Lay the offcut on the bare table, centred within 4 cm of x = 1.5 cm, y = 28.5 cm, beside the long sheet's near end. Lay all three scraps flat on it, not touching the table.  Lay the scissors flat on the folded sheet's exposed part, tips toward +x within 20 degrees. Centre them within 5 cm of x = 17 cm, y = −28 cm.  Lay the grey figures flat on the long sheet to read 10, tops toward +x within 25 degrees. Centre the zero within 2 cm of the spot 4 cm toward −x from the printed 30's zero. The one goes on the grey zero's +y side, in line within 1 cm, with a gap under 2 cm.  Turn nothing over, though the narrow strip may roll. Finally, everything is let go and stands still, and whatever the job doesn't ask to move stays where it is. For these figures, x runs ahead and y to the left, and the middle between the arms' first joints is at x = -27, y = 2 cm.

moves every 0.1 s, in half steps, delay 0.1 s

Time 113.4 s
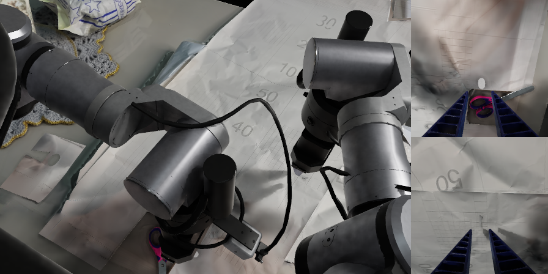C555 R545672349502600503444504417030e537595281 L493674312505600499454501411040e435593341

Le502488504
Le502488504
L502496504
hold
hold
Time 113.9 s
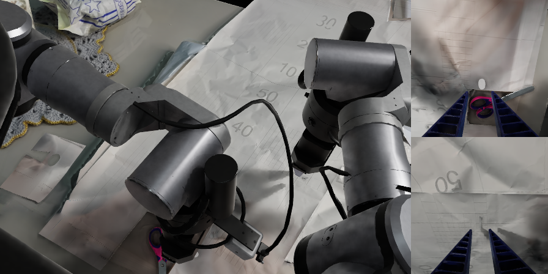C555 R545672349502600503444504417030e536595281 L493674312505600499454501411040e435592341

hold
hold
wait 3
R500514500502502499495 L499516498498498501495
R501526497501506497495 L498532496498496501495
R501524493499504498492 L496526495498498501492
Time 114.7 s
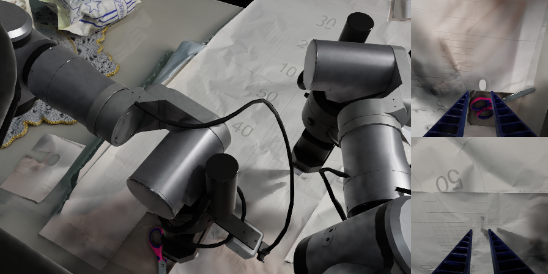C555 R545673350503600504443505418027e536596281 L493676312505600499454501411037e435593341

R500516496500504500492 L498516494498498501492
R503514497500504500492 L498514494498498501492
R502514495499504498492 L498512494498498501492
R500510496499502498492 L498508496498500501492
R500508496500500500494 L501504497500500500492
